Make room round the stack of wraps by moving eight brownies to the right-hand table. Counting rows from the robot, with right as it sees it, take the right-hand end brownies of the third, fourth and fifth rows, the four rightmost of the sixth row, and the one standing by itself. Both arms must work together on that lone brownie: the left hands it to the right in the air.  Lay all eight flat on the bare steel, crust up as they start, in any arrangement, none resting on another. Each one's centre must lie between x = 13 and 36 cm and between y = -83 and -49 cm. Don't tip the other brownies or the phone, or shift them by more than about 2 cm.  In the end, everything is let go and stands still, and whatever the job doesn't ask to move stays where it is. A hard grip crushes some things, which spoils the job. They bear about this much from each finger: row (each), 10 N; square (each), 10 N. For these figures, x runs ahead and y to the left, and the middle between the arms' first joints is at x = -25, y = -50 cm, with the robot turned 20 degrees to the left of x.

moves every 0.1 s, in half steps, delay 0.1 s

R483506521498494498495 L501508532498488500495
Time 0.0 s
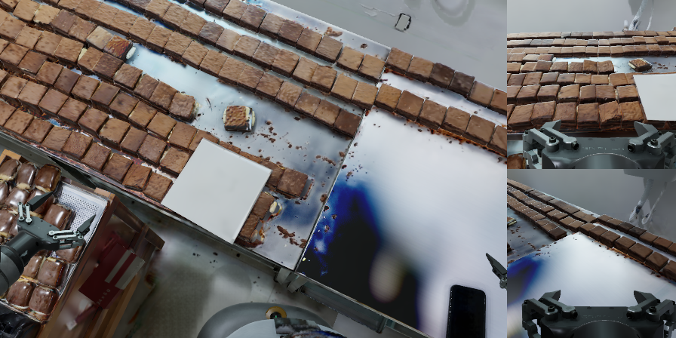C572 R631727289471560575593500536103e619698149 L408728310536562570588502453104e401697171

R468514542496488499495 L504514562498478500495
R448522565493480497495e577452553 L519518594496470501495e442460558
R438526579493478497495e592436572 L516524615496460501495e418420586
R430534582491476495495 L517540621490456502495e411434626
R432534582491474495495 L518544629490454500495e413456666
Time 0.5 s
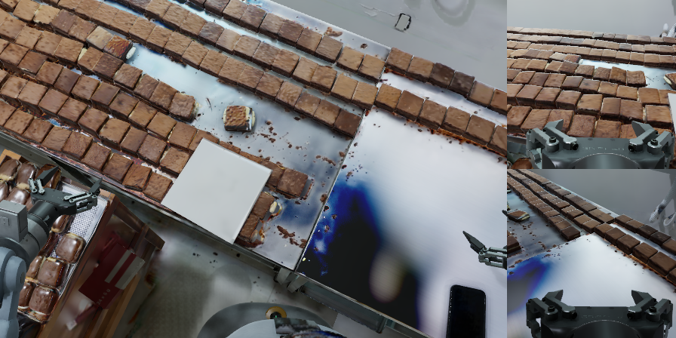C572 R620732303462563568587499549096e634690162 L408731329517563575597501477098e391692185

R432530584491474495495 L517542635490452500495e421452701
R437530587491476495495e572446632 L514542640490448500495e439438730
R437530587493476495495e561444640 L510542638490448500495e468424746
R439534585493476493495 L507538633490452502495e504420740
R439534585493476493495 L502538625492454501495
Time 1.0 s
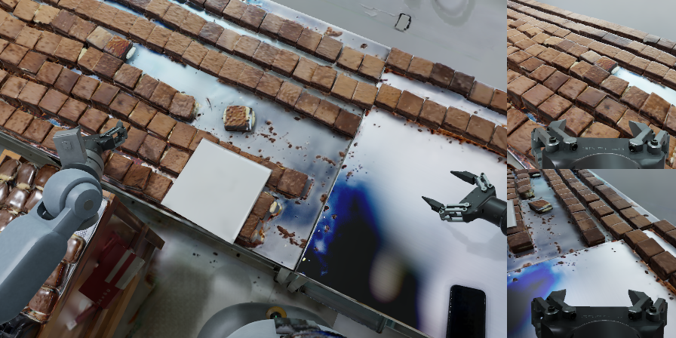C572 R602739325451570553573500568089e652678194 L414739362487569572598499518090e378678233

R439532587493476493495 L495530624494454499495
R441534588493478491495 L498528626496454499495
R441532588493478491495 L491528625496454499495
R439532587495476493495 L493528625496454499495
R441532588495478493495 L490526627498452498495
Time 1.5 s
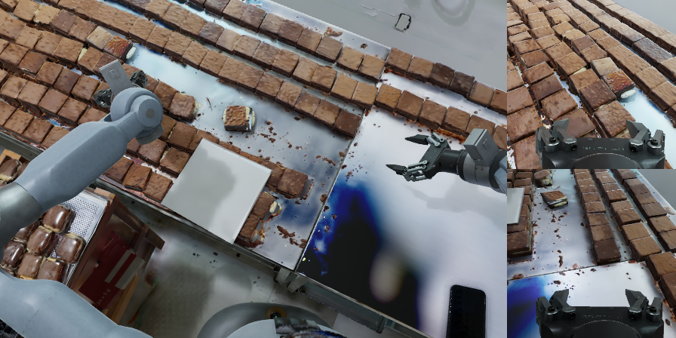C572 R584746347446576537556500583081e653669233 L419747393463573557583499555083e398669282

R447534585495480493495 L487524624499452496495
R448530583497480492495 L484524618499452496500
R464522566497484492495 L480516590500462498500
R475516548497490494495 L478512566500470498500
R494510527500496498495 L475504532500482500500
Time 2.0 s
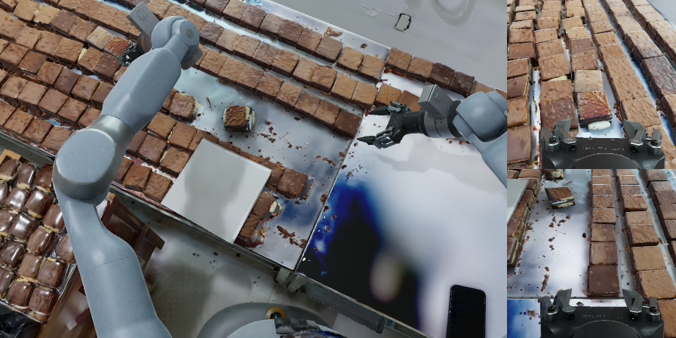C572 R570753365445580524540500592073e642667262 L423754421449576541560498580078e433676309

R502506510500500500495 L479498507502490500500
R504502501500500500495 L486500498
L498502498
hold
hold
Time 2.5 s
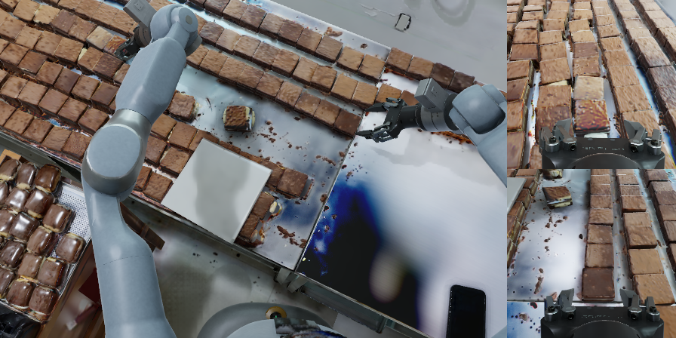C572 R570754367445580523539500592066e640667266 L420754424447576538555498583078e440679311

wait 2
L498500498498514500495
L496500499498526500495
L493498497498538500495
L501500496498548498495
L503500493498552498495e403484449
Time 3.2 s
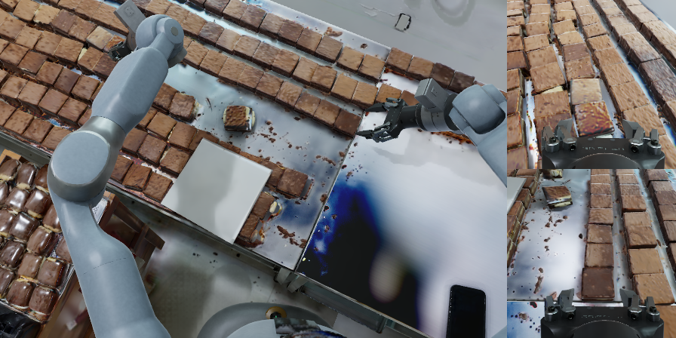C572 R570754367445580523539500592066e640667266 L417754423455576547571498570073e427676306

L501500492496550501495
L505502493496550499500
L501498494498550500500
L491498491498548500500
L494502491496548501500
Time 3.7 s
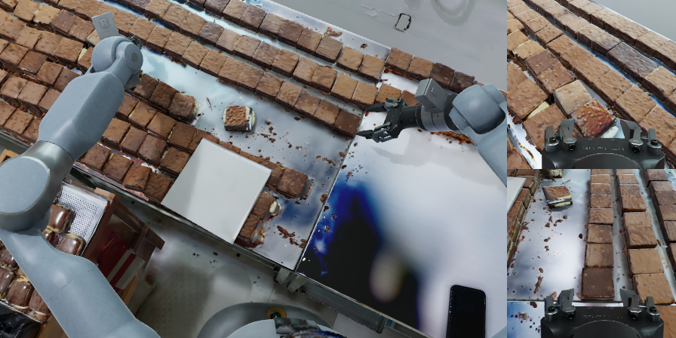C572 R570754367445580523539500592066e640667266 L414754421481578560595499531068e408672294

L491498493496548501500
L487498492498546502500
L479496493498544502500
L483500493496546503500e504478499
L479496495498544502500e514480512
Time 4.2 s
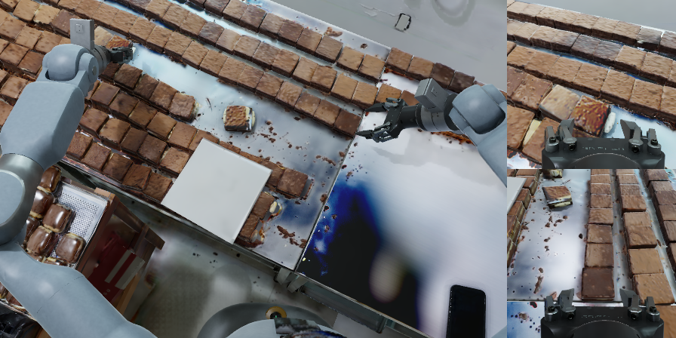C572 R570754367445580523539500592066e640667266 L413755420509579560599500486068e402670288

L475496496499544504500
L477496498499532504500
L478498501501522504500
L488498502500512502500
L488500500
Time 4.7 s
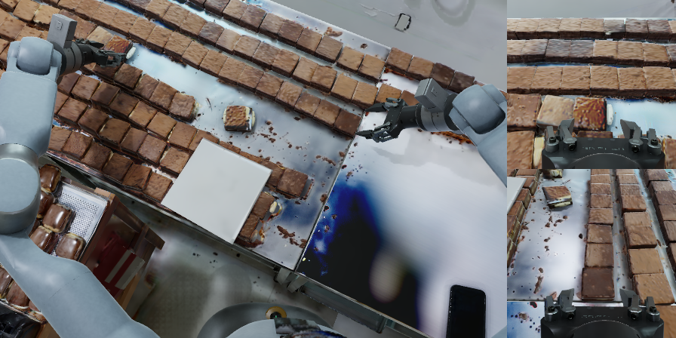C572 R570754367445580523539500592066e640667266 L409754419526580554590501456068e406668292

L496500501
hold
hold
R500502502 L500502502
R498504502 L501504506
R496506503 L503504508
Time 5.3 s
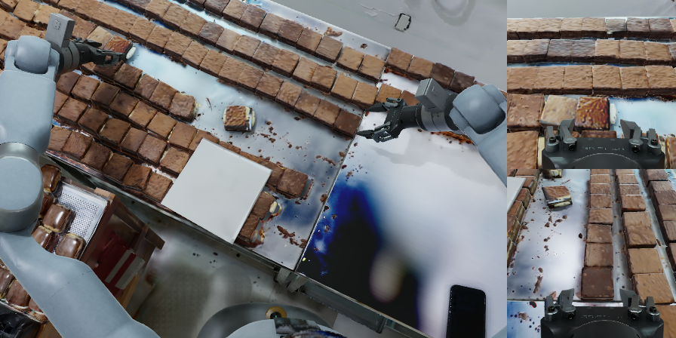C572 R570754367445580523539500592066e640667266 L409754420526580554589501455068e407669293

R494506503 L504504510
R496504503 L503500506
R496504503 L501500506
R494504503 L501502508
R494504503500502500500 L504502512
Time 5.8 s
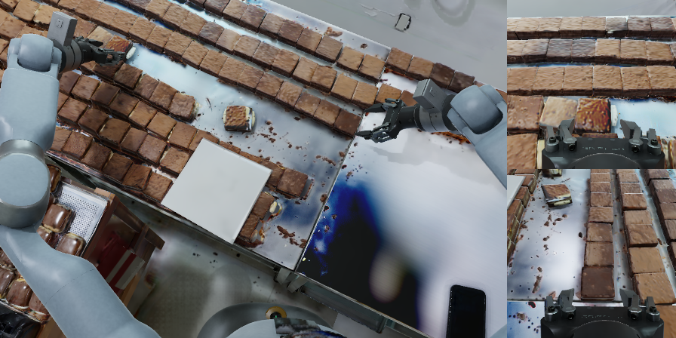C572 R570755368445580523539500592066e639668267 L409755421525580554589502455068e409670294

R495504505 L506502511
R494502503 L503500508
R494502501 L501500506
R496502503 L503502508
R495504505 L506502511
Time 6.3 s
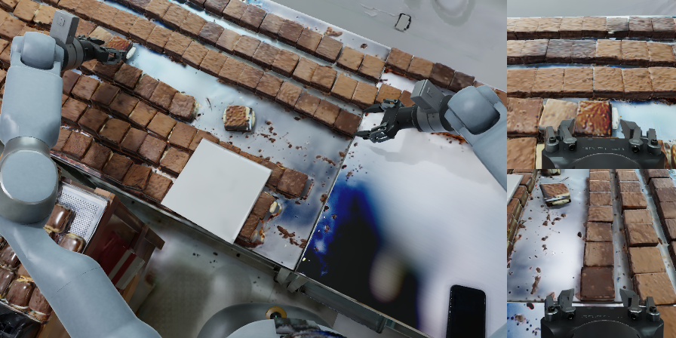C572 R569756368445580523540500592066e639668267 L410756423525581554590502455068e411672296

R493504505 L506502511
R494502503 L501500508
R496502503 L501500506
R495504505 L503500508
R495504505 L506502511
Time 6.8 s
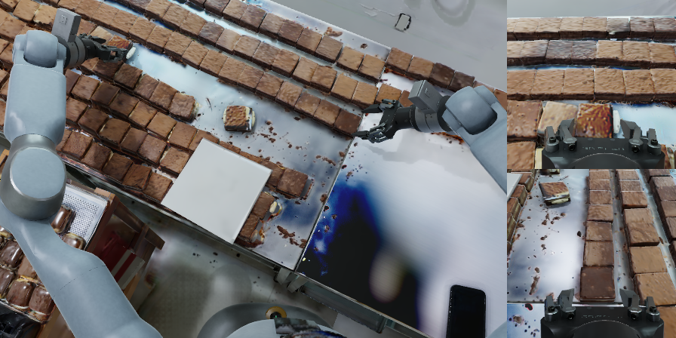C572 R568758368445581523540500592066e639669268 L410757424525581554590502455068e413673298

R495504505 L504502512
R497502505 L501500508
R494502503498502500500 L501500508
R492502503 L503502508
R493504505 L506504509e516502510
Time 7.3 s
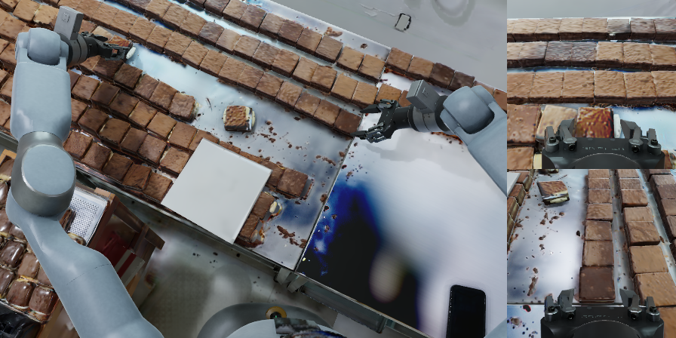C572 R568759369446581523540501592066e638669269 L411758426525581554589502455068e416675300

R497504505 L503500508
R497504505 L499502504
R494504503 L499504506
R492504503 L503506506
R492502503 L503506506
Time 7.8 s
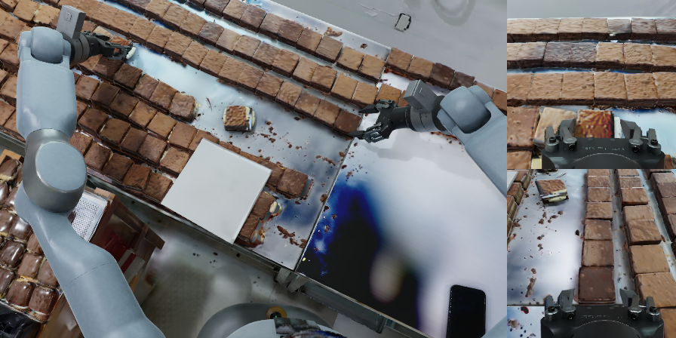C572 R567760369446581523540501591066e637670270 L412759428525581554589502455068e419677302

R492502503 L503504506
R493504505 L503506506
R493504505 L507504503
R492504503 L506504499
R494504503 L508502497
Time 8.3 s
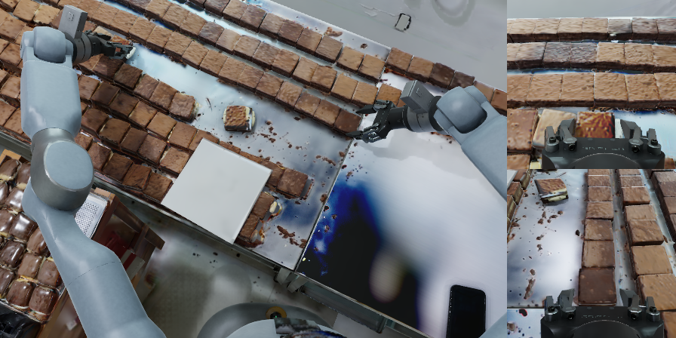C572 R566761370446581523540501592066e637670271 L412760429525580554590502456068e420678303

R492504503 L510502496
R493504505 L512502496
R493504505 L511504494
R494504503 L507506493
R494502503 L505508493
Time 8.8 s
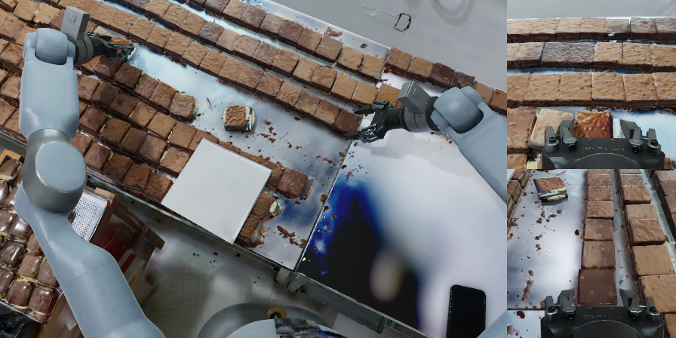C572 R565763370446581523540501592066e636671272 L413760428525580554590502456068e418676302

R494500503 L502502498
R494500503
R496498503
R496498503
R496498503
R498498502
hold
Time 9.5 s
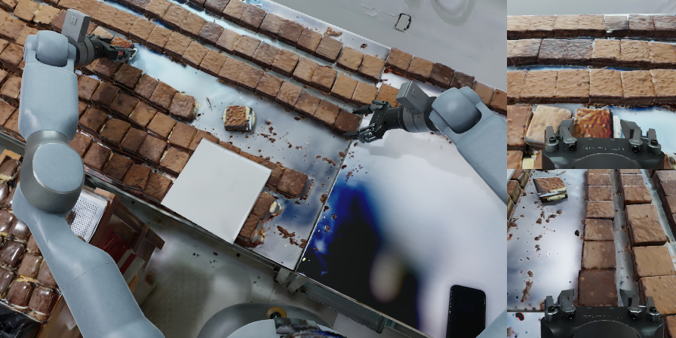C572 R564763371446581523540501592066e636671272 L413761427525580554589502455068e417676301

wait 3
R494506503500500500495 L497504492500500500495
R491512506500500500495 L494508485500500500495
R492510501500500500495 L498508486500500500495
R498504500500500500495 L503506493500500500495
R500500500500500500495 L506502497500500500495
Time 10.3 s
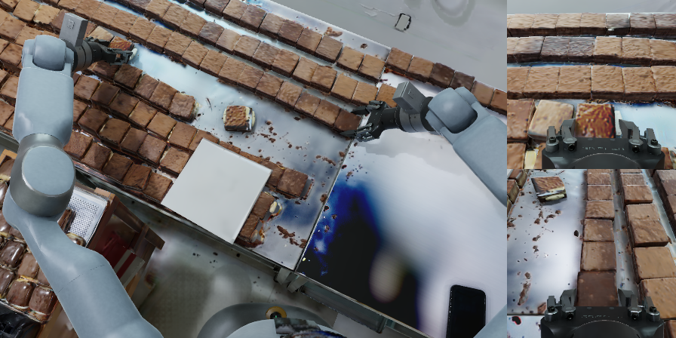C572 R563765372446581523540501591061e635672273 L412762425525580555590502456063e415675299

R500500498500500500495 L504502499498500500495
R500500498500500500495 L502502500498500500495
R502500498500500500495 L502502500500502500495
R502500500500500500495 L499504496500500500495
R502500500500500500495 L497504496498500500495
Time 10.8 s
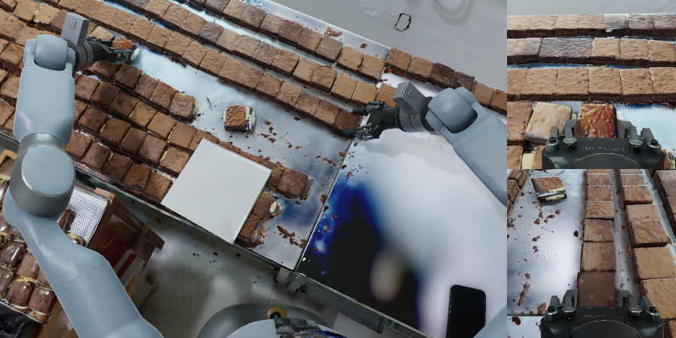C572 R563765372446581523540501591054e635672273 L413761425525580555590502456057e415675299

R502500500500500500495 L500504498498500500495
R502500500500500500495 L498504500500500500495
R500500500500500500508 L498502500500500500508
hold
R504468497 L504470501
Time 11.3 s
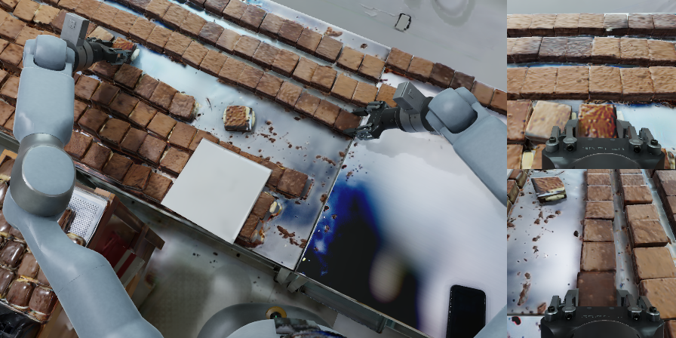C572 R563765372446581523540501591051e635672273 L413762425526580554590501456054e415674299

R506436497 L509436503
R510422498 L517420503
R514432496 L520424501
R509464494 L518460497
R502486500 L511482502
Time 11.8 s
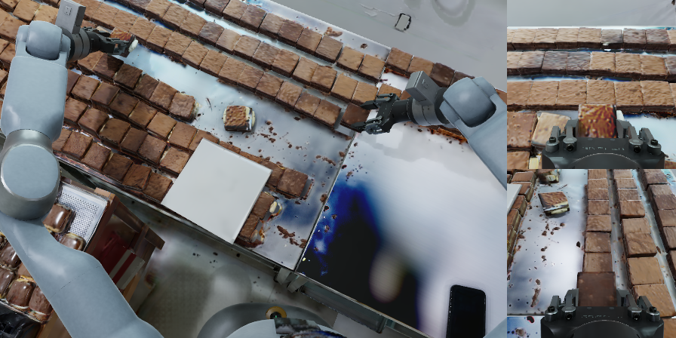C572 R566752370445581523541501591051e637667269 L415749425525581554590502456054e412667297

L502496502
L500494502
L502494502
L500494502
L501492504
L500494502
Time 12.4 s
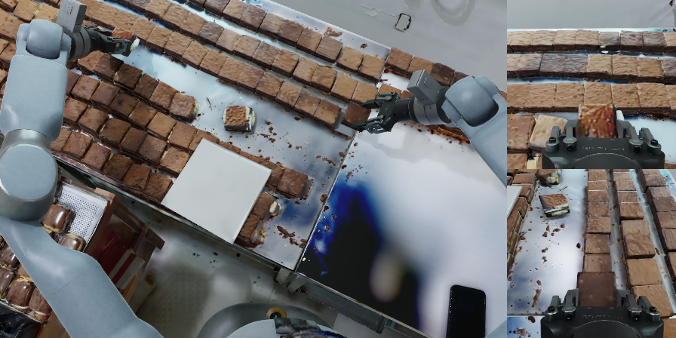C572 R566751370445581523540501591052e638666269 L416749424525581554590501456054e412666296

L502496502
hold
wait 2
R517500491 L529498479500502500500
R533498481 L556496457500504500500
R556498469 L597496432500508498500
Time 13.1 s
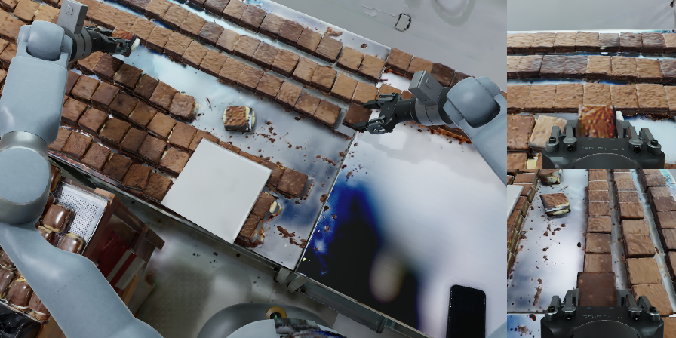C572 R568751369446581523540501592052e639666267 L418747423524580555590503456054e409663294

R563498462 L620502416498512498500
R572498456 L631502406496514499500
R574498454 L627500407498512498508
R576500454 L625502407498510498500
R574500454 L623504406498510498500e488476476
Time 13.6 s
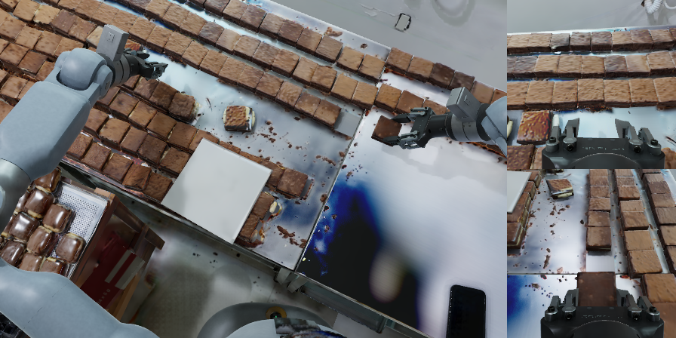C572 R585750359446581523540501591052e646666254 L444746404528580553587502450053e399656282

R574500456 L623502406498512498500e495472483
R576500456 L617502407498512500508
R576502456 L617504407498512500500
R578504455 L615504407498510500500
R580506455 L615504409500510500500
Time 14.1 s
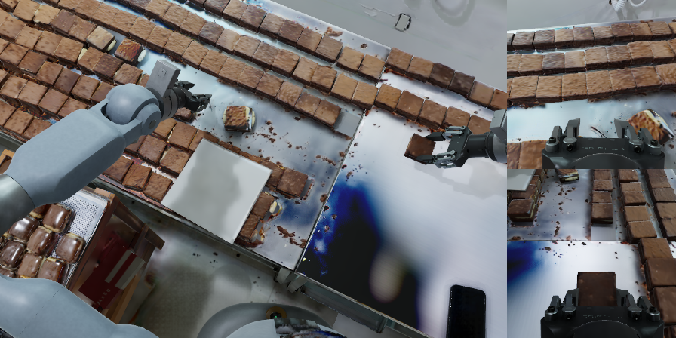C572 R604750347445581523540501592052e652667240 L472746382532580550583502444051e398652278

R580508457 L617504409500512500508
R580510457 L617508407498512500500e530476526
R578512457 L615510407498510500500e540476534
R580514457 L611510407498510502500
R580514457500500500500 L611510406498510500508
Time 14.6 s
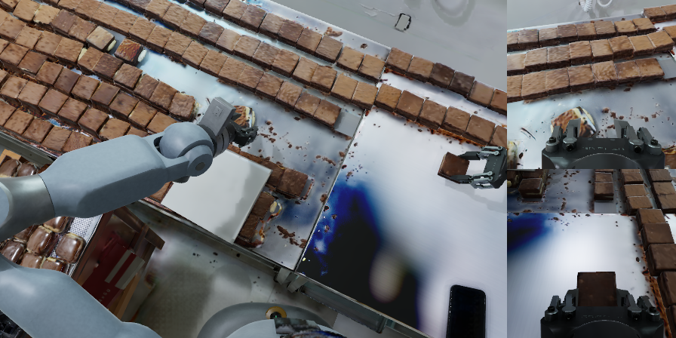C572 R623752335445580523540501592052e654669230 L501746361536580548579502438050e405648284

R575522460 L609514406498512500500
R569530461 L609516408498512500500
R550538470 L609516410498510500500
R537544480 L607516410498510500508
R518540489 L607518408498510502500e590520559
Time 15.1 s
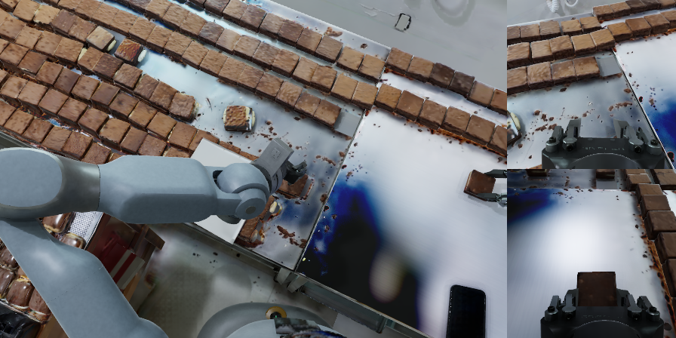C572 R639758327445580523539500592052e655671225 L529748340540580545574501432048e422646297

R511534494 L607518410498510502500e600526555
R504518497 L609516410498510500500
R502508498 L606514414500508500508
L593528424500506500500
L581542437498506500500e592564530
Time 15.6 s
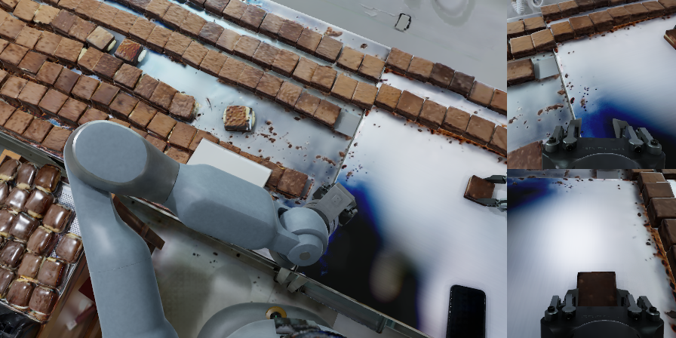C572 R640763326445581523540500592052e655672226 L556751318543580542568502427047e448651309

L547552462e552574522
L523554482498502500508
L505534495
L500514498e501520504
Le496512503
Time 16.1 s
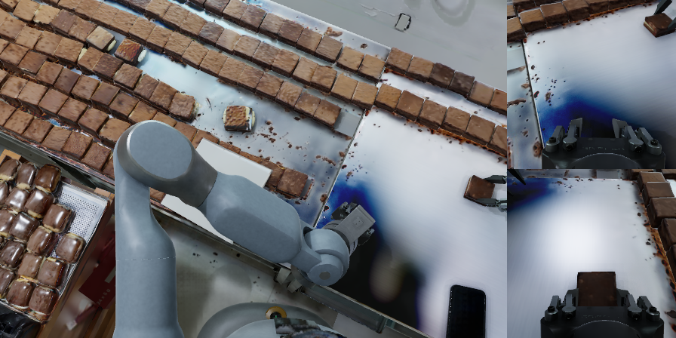C572 R640764326445580523540500592052e655672226 L565761311544580540566501425045e461662313

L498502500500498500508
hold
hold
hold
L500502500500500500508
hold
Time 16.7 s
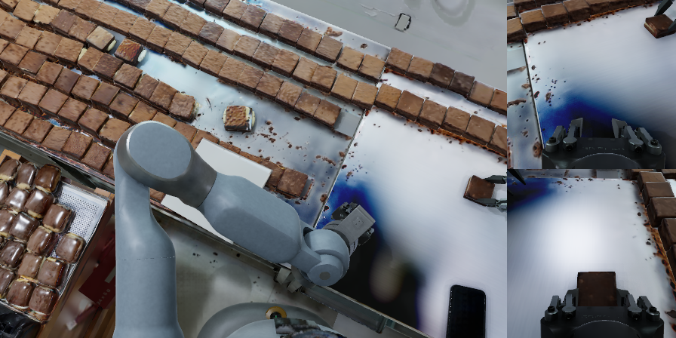C572 R640764326445580523540501592052e655672226 L565761311544580541567501426044e460663314

hold
hold
L500500500500500500508
R500498500500500500514
R500498500500500500513
R495476505500500500510 L488470512500498498534
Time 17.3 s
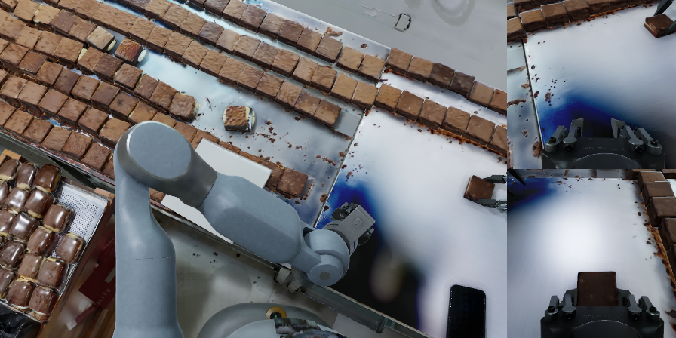C572 R640764325445580523540501592058e655672226 L565761311544580541567501426042e459663313

R489454508 L474440524498494498534e438494494
R467438523 L454412542497490496525e408482484
R448438532 L438406546497488494509
R424456544 L414420556499488496500
R409476553 L400442556500486498500
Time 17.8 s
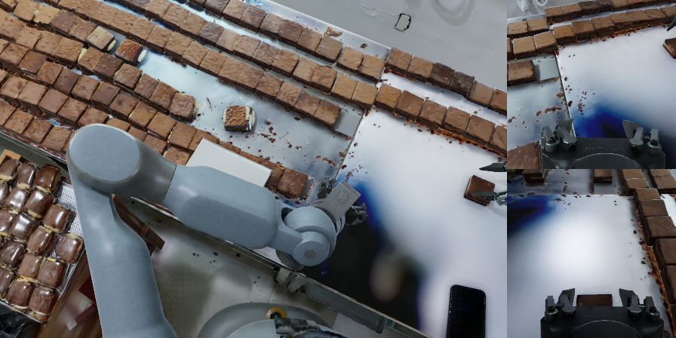C572 R634754330446581523541501591064e655670226 L553744321542580543573499431075e441659309

R401486554 L387472556498484498500
R403488554 L385488555500486498500
R405492552 L379498556500486500500
R405494550 L381496553500486500500
R405496552 L381496555500484500500
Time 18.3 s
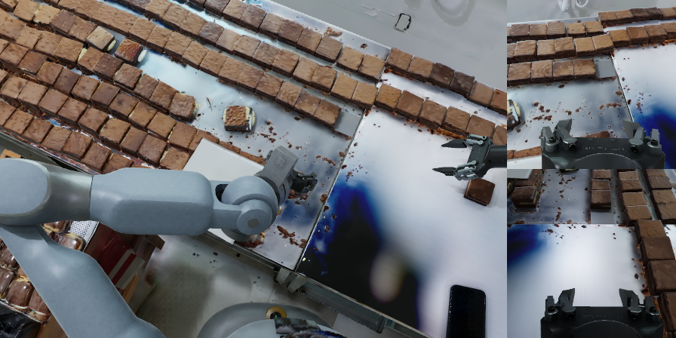C572 R611751344446581523541501591065e653668237 L524739336536580548581498442075e412657294

R405498552500500500500 L382496557500484500500
R407500551 L382496559500484500500
R407500549 L380494562500482498500
R407502551 L380494562500482498500
R407502553 L378494562500484500500
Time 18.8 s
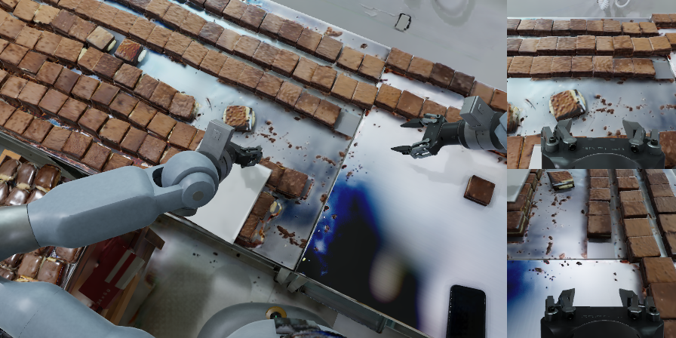C572 R588752357446581523541501591065e647667253 L493738350529580552589498454075e393661275

R411504555 L378494562500484500500
R411504555 L377494564500482500500e473502448
R417504550502502500500 L379494564500482500500e479498455
R422504547 L380492564502484500500
R443504535 L405494550502486498500
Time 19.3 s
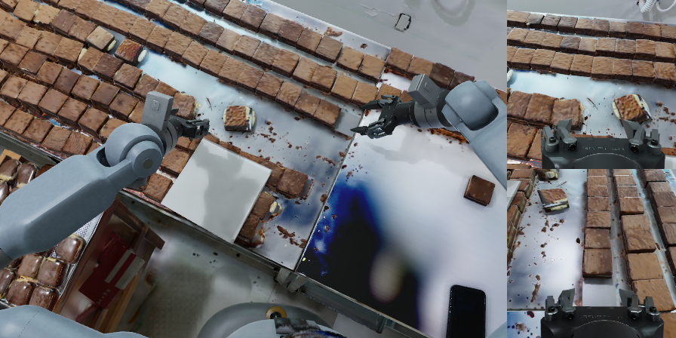C572 R565753370446581524541500591065e638667269 L463738365521580555594498466075e385664262

R460502527 L429498536500488498500
R484498515 L466496517
R493496507 L489496506e500488498
R501496504 Le502488500
R498496502 L504496499
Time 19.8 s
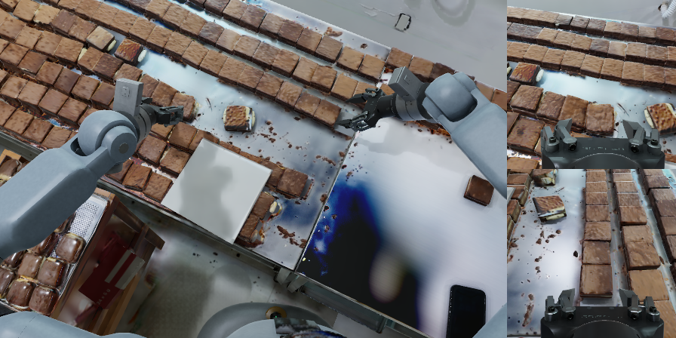C572 R559754374446581524541500591065e633668274 L451737371518580557596498473075e383665258

R498496500 L504496499
R498496500 L504498499
R498496500
hold
hold
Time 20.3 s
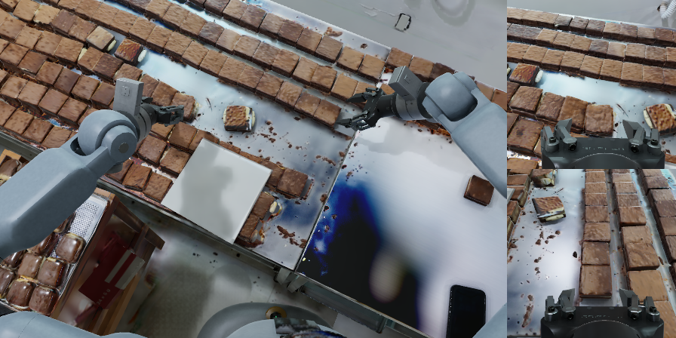C572 R558754375446581524541500591065e633668274 L451737371518580557596498473075e383664259

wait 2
L483506521500502500495
L466514542498504500495
L436524571496502503495
L425528587496502503495
L412530595496502503495e535464555
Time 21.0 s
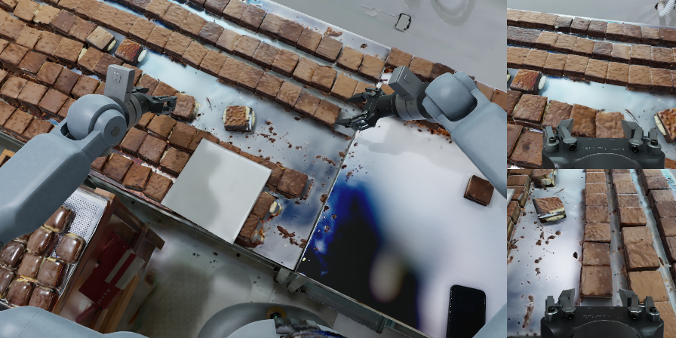C572 R558754375446581524541500591065e633668274 L445740381521581555595497468070e386663263

L408532596494502503500e545460566
L403526601497500507500
L405524602499500504500
L409530591497500505500
L409526589497500505500e572508584
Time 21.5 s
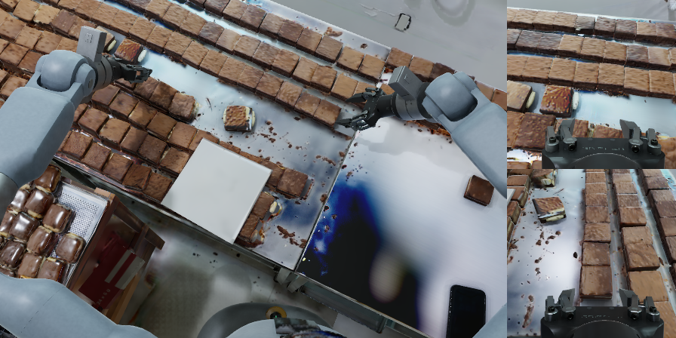C572 R558754375446581524541500591065e633668274 L428747404523583550593496463067e397658280

L428518570e564508569
L437510550501498504500
L464504526
L482504511
L494502503
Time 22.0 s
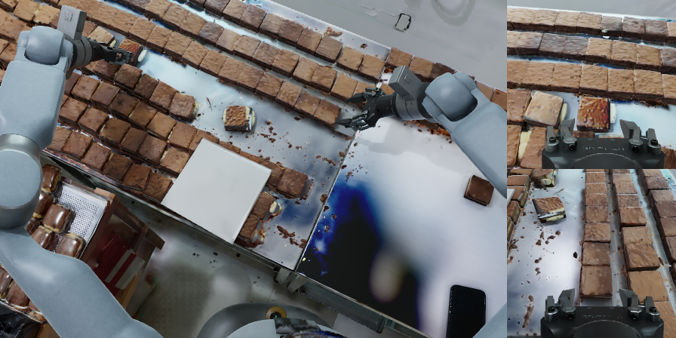C572 R558754375446581524541500591065e633668274 L416751416523584549593497462067e409661293

hold
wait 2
R487518508498502500500 L504518514
R476536514 L508536525498500502500
R469544511 L510542527
R474540512 L504536528
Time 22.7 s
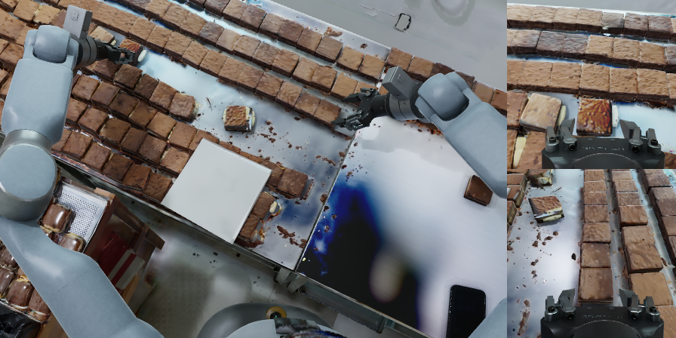C572 R555758376446581524542501591065e631670277 L417756419522585548592498462067e412664297

R478534514500502502495 L500532524500498500495
R480532511500502500495 L501530522500498500495
R489520506500500500495 L500514514502498500495
R492508501500498500495 L497502507502498500495
R500502502500500500495 L496498501500500500495
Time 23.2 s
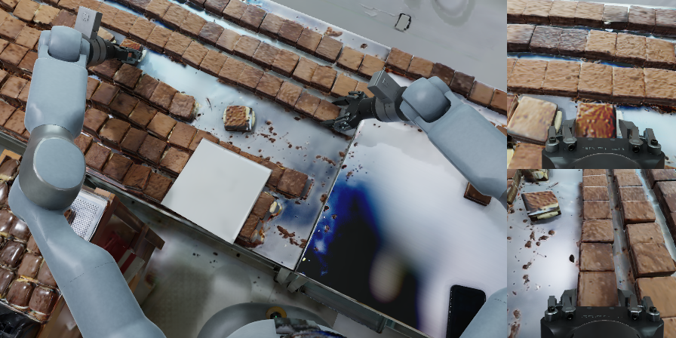C572 R551764379446581525543501590059e628674280 L418763424522585548593498462062e419672302

R498502500500500500495 L498498500500500500495
R498502498500500500495 L498500500500500500495
R498502498500500500495 L498500500500500500495
R498502498500500500495 L500500500500500500495
R498502498500500500495 L500500500500500500495
